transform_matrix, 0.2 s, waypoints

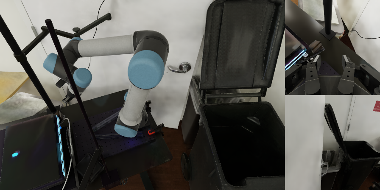R -328 124 255, -35 47 -81, 75 66 5, 45. Camera -208 -623 1014, 25 61 -75, 93 -38 0
matrix: -0.556 0.752 -0.354 -0.328 0.588 0.657 0.472 0.124 0.588 0.054 -0.807 0.255; gripper: 0.045

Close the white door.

matrix: -0.401 0.871 -0.285 -0.266 0.661 0.490 0.568 0.129 0.634 0.040 -0.772 0.242
